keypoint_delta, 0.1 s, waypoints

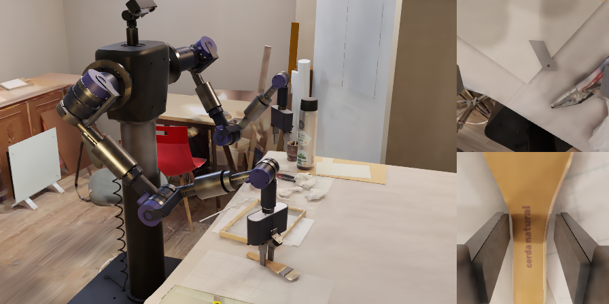R 120 857 1367, 0 100 -1, -70 0 -71, 28. L 239 761 2186, -1 100 -2, 34 -2 -94, 90. Camera 876, 0 34 94, 100 0 0

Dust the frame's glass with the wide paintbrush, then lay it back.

R499500499482500482522501522 L500500500500500501500500501
